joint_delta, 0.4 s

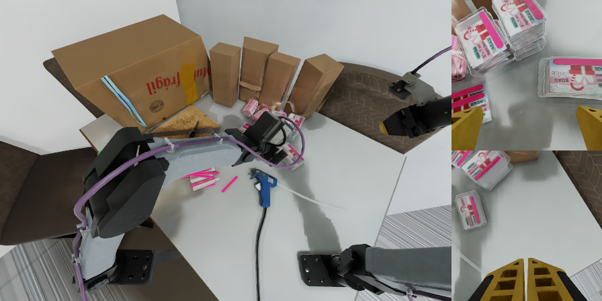R joints -26 94 95 -75 -17 -44, 331 -424 219, 36 14 -92, 34 -94 -1, 0. L joints -52 131 97 -9 -4 5, 376 -161 64, 49 -54 -68, -79 -60 -10, 92. Camera 61 -2 547, 51 1 -86, 1 -100 0

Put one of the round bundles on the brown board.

L571461442602549462501
